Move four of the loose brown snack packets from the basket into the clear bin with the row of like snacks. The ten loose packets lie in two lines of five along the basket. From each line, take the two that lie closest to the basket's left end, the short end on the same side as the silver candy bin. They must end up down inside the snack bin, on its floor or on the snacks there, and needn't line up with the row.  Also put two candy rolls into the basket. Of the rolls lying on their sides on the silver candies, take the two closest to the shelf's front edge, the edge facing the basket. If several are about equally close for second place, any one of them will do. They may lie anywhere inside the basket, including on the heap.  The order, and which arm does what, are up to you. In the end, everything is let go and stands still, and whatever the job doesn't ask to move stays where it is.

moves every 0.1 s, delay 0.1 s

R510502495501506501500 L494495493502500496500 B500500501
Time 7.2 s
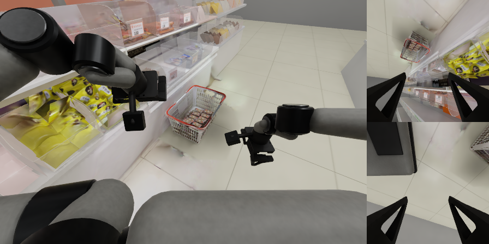C546 R563616319502600499502501600089e616526265 L473562335503583556400505498089e409541250

R520504491502512502500 L490493484503500492500
R536507483503521503493 L480485473507498484500
R544508479503526504493 L475483465508498480500
R549510475502528503492e500471465 L468478461509497476500
R549509476503527503500e496470467 L467477459510497475500
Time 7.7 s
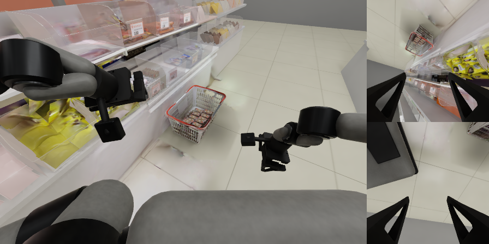C546 R575619311496600503532498595081e618521255 L464555324518574565403525498089e411558234

R550504482505527503493 L465474458511497474500
R552501487507528503495 L466475458511497474500
R551505480505528503492 L466475458511497474500
R550509475503528503495 L466475458511498475500
R549508476503528504492 L466474458511498475500e527521484
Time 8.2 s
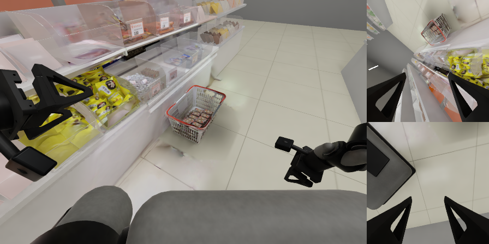C546 R598622302491599514572496569069e615509241 L446541303542547578423564503089e426578214

R549507477504528504495 L467474459511497476500e524519489
R547507477503526503493 L470479465510497479500
R544507478503524503500 L475481469508498482500
R532505484502518502500 L484488478505500488500
R523504488501512500500 L490491486504500492500e505509505
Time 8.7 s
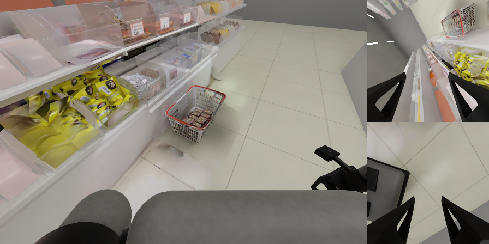C546 R619625292492597524595500530058e613504235 L430530285549516586451586513089e436584208

R511502495501506500500 L497496493502501496500e503510510
R504502497
R502501498 L503499500
R503501498 L503500501
R503501498 L503500501
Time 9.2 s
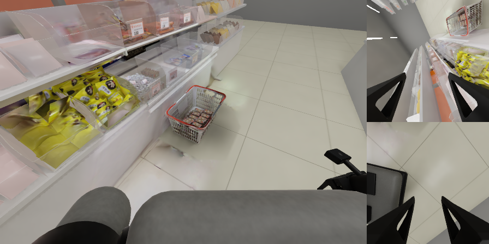C546 R623625290493597525597501523058e612504235 L428528282549510586456588515089e437586209

R503501498
R501501498
hold
hold
hold
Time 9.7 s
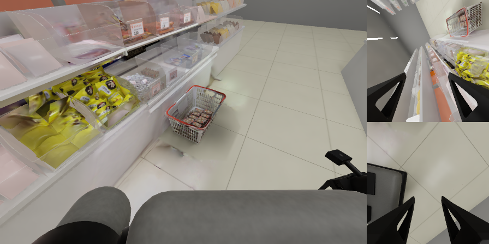C546 R623626289493597525597501523058e612504236 L428528282550510586456589515089e437586209

B505499506
B510498512
B515497517
B518496519
B519496519
B519496519
B519496519
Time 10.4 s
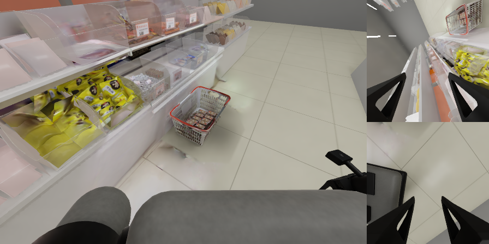C547 R623629290493597525597501523058e613508236 L428532282550510586456589515089e437590209

B519496519
B519496520
B519496520
B518496519
B518496519
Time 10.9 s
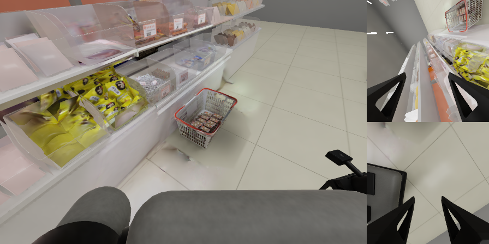C546 R620628287493597525597501523058e610506233 L425530279550510586456589515089e435588206

B518496519
B519496519
B519495520
B519495520
B519495520
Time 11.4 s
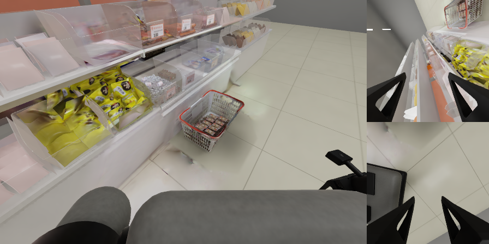C545 R622625292493597525597501523058e612504237 L427528283549510586456589515089e437586210

B519496519
B519496519
B519496519
B519496519
B518496519
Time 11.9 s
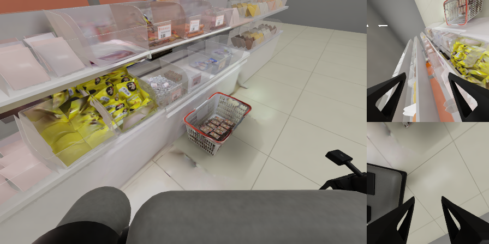C546 R623627290493597525597501525058e613506235 L428530279548510587456589514089e438588205

B518496519
B518496519
B519496519
B519496520
B519496520
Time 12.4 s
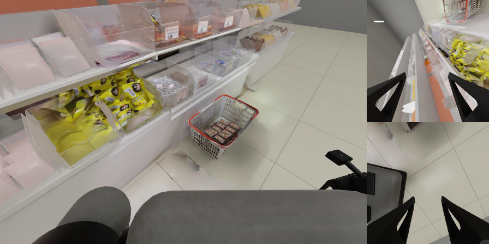C546 R625627289494597525597501523058e614506234 L430530282550510586456589515089e439588208

B519497520
B519497519
B519497519
B519497519
B519498519
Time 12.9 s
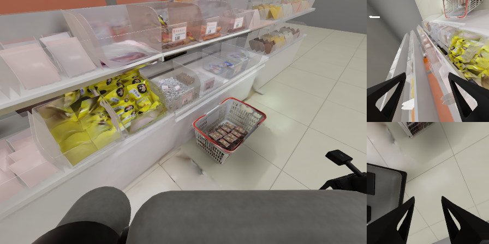C546 R622626292493597525597501524058e612504238 L427528283549510587456589514089e437586209

B519498519
B519498519
B519498519
B519498520
B519498520
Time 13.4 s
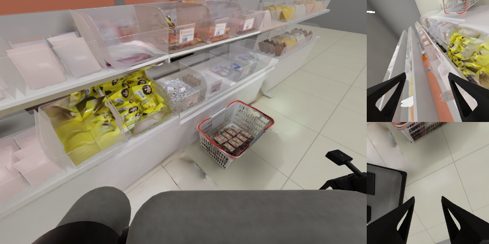C546 R620626294493597525597501524058e609504240 L425528285549510587456589514089e435587211

B519498520
B519497519
B519497519
B519497519
B519498519
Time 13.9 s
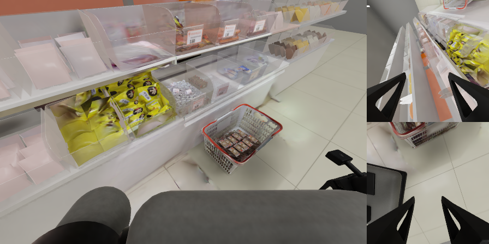C546 R624626292493597525597501524058e613505237 L429529282549510587456589514089e438587209

B519498519
B520498519
B520498519
B520498519
B519497520
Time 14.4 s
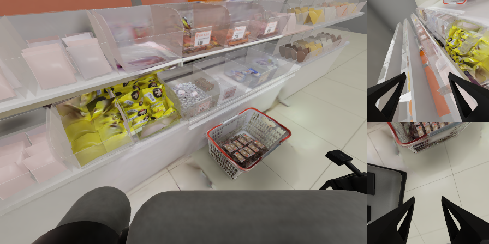C545 R624627290493597525597501523058e613505236 L429529283550510586456589515089e438587209

B519497520
B519497519
B519498519
B519498519
B519498519
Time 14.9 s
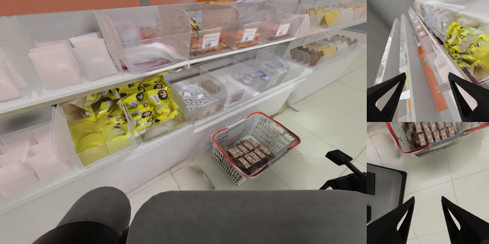C545 R624626295493597525597501524058e614504240 L429528285549510587456589514089e439586212

B519498519
B519497519
B519497519
B520497520
B520497520
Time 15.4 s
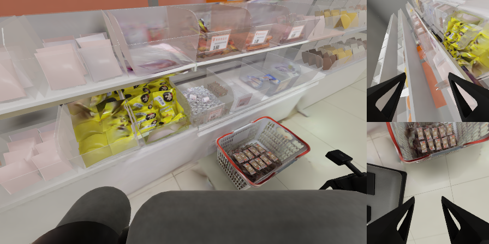C546 R622626292493597525597501523058e611504237 L427528284550510586456589515089e436587211

B520498520
B519498519
B519498519
B519497519
B519497519
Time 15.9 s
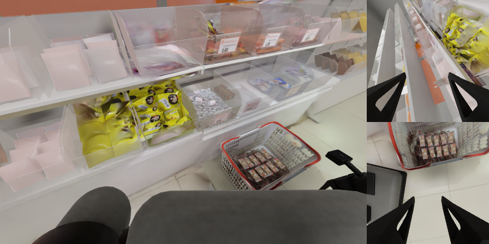C546 R621628291493597525597501524058e611506237 L426530282549510586456589514089e436588208

B519497519
B519497519
B519498519
B520498520
B520498520
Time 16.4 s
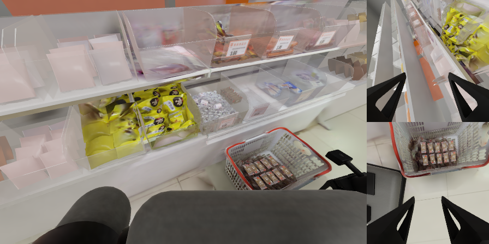C546 R619627297493597525597501524058e609506242 L424530288549510586456589514089e434588214

B520497520
B520497519
B519497519
B519497519
B519497519
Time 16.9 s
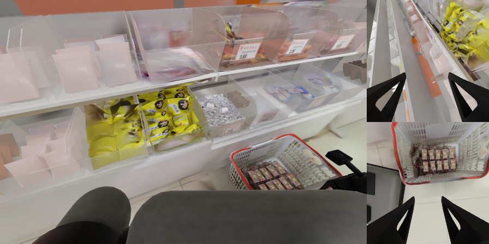C545 R622625293493597525597501523058e612503238 L427527285550510586456589515089e437585211

B519497519
B519497519
B519497519
B519497519
B520498520
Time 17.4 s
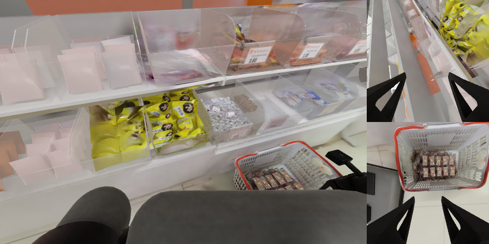C546 R622623292493597525597501523058e612502237 L428526284549510586456589515089e437584210

B520498520
B520498520
B515498514
B510498508
hold
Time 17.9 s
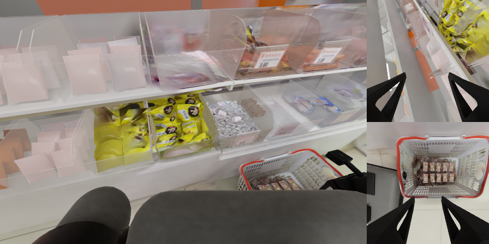C546 R624627291493597525597501524058e614505236 L429529282549510586456589514089e439587208

hold
hold
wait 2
R500507500e500507500 L500507500e501508500
R500514500e500514500 L500515500e501515500
R499516505e499518501 L500518499e499520499
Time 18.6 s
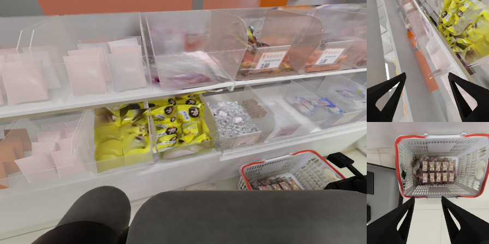C546 R625629288494597524598501522058e614507235 L429531282550511586456589514089e439589208

R499518507e499521501 L500521499e498523499
R500525495e499523500 L501522499e499524499
R503521498e498521500 L500521500e498523499
R500519507e498522500 L501522500e497524498
R499526495e499523500 L500522500e498524499
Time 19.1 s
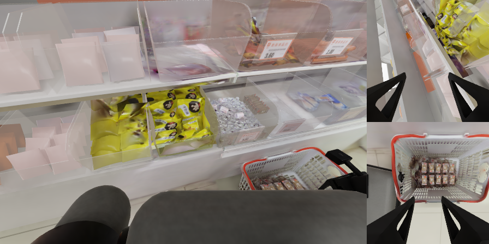C546 R624623295494597525597500524058e614502240 L428527284549511587456589514089e439584211

R501522498e498521501 L500521500e497523498
R500518509e498522501 L500522499e497525498
R500526494e498523499 L500522499e498525498
R502522498e498521500 L500521500e497524498
R500517510e498522501 L500522500e496525498
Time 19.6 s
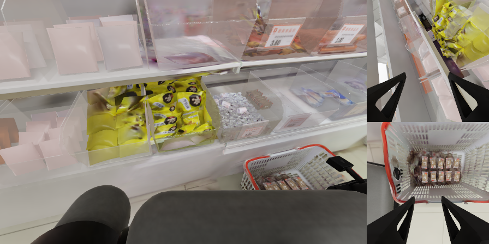C546 R627630290494597522597501522058e617507240 L431531285549511586456589514089e442589212

R499525495e498523500 L500523499e498526498
R502522489e499517499 L500517500e499518499
R501508502e498509500 L500509500e498511499
R500499514503498499500e498504501 L501504500e496508498
R499502506e497504501 L501504500e495507498
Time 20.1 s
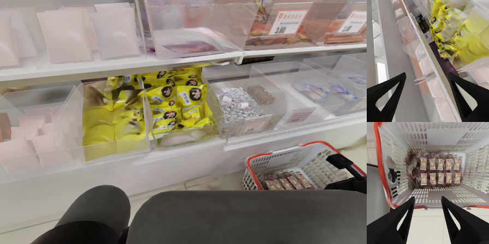C545 R623628289494597525598500522058e612507235 L427531283550510586456589515089e437589209

R500510492e498506500 L501506500e497508498
R502511487497501500500e499505499 L499506500e500506499
R502504498e499504500 L499505500e499505499
R501502501e499503500 L500504500e499505499
R499504501e499504501 L500505500e499506498
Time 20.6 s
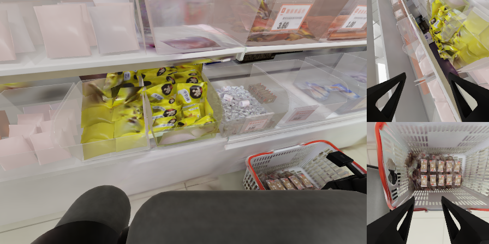C546 R623626291494597525597500523058e612505237 L428528284550510586456589515089e437587211

R500504500e499505500 L499506500e498506498
R501503502e498504500 L499506500e497506498
R501503503e498504501 L500505500e497507498
R501503502e498504501 L500505500e496507498
R500504501e497504500 L501505500e496508498
